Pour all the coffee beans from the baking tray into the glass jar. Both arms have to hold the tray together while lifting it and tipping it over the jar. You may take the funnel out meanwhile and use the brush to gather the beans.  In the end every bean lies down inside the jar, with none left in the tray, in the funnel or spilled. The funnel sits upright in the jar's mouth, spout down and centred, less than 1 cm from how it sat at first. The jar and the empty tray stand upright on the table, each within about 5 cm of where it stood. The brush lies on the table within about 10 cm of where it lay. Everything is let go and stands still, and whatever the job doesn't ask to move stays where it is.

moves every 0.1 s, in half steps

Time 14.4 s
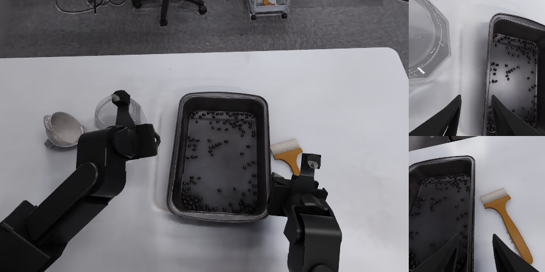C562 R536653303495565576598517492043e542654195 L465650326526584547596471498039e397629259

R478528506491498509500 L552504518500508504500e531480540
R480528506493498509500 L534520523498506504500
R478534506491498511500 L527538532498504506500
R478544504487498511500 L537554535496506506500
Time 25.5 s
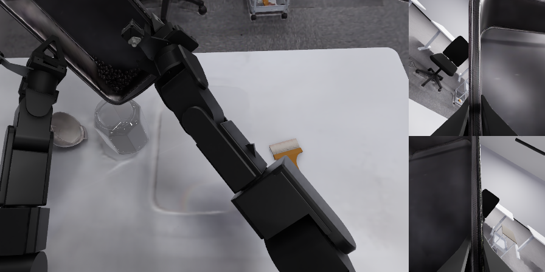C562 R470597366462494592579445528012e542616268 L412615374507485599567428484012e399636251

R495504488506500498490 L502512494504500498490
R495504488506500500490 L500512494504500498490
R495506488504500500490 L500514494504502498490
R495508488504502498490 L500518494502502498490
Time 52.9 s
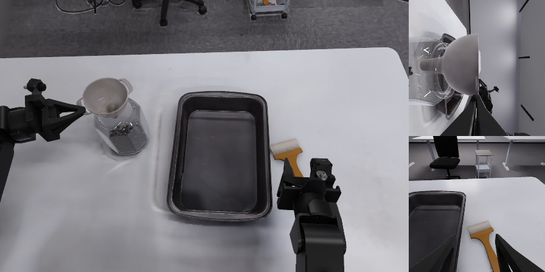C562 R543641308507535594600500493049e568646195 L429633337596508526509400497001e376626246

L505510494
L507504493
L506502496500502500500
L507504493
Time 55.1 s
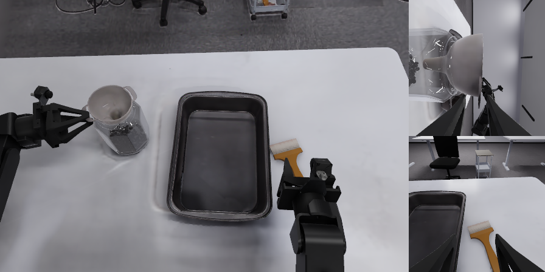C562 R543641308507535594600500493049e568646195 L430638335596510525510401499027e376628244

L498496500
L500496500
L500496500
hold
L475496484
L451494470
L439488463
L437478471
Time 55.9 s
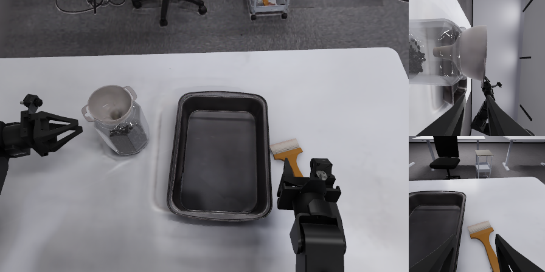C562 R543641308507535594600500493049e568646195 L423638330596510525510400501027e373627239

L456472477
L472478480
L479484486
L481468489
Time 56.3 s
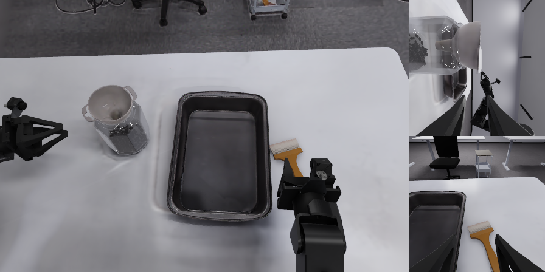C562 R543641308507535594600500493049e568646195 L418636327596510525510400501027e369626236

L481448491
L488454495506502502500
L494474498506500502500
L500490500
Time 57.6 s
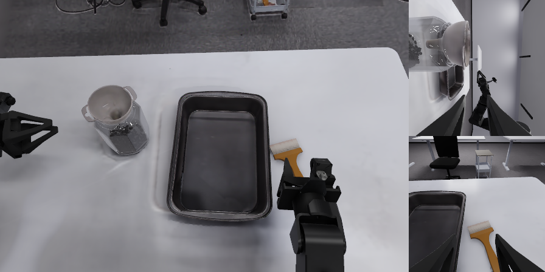C562 R543641308507535594600500493049e568646195 L416630326596509525510401499027e366624234

hold
hold
hold
hold
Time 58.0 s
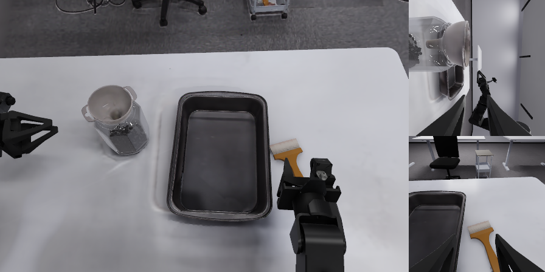C562 R543641308507535594600500493049e568646195 L416630326596509525510401499027e366624234

hold
hold
hold
hold
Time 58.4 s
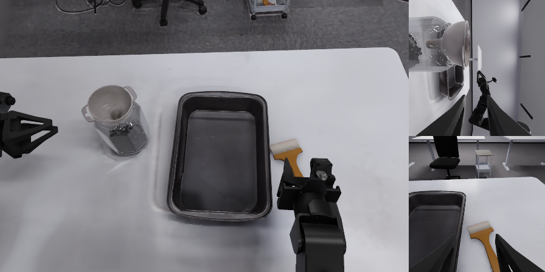C562 R543641308507535594600500493049e568646195 L416630326596509525510401499027e366624234

done
